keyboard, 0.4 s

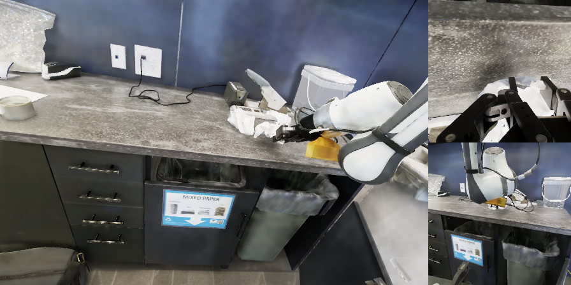R 291 319 589, -29 75 60, -95 -17 -25, 33. Camera 391, 10 53 84, 98 -18 0

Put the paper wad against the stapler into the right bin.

> x33
